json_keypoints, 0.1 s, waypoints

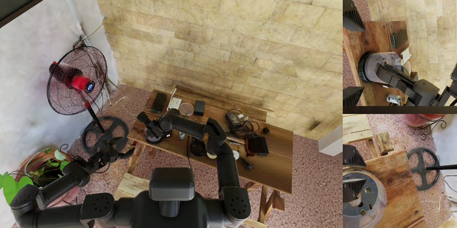R 503 145 93, 27 33 -90, 77 -64 0, 23. L 423 247 140, 70 -58 -42, -64 -77 0, 99. Camera -98 0 1244, 55 -1 -83, 0 -100 1
{"right": {"points": [470.6, 105.2, 202.0, 486.5, 158.5, 93.5, 519.4, 131.2, 93.3]}, "left": {"points": [339.9, 316.2, 190.6, 385.5, 201.2, 139.6, 461.4, 292.4, 139.7]}}

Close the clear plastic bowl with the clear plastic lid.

{"right": {"points": [460.8, 95.4, 232.1, 474.9, 149.9, 123.6, 511.0, 119.8, 123.3]}, "left": {"points": [338.4, 315.5, 190.3, 385.5, 201.0, 139.6, 460.0, 292.4, 139.7]}}
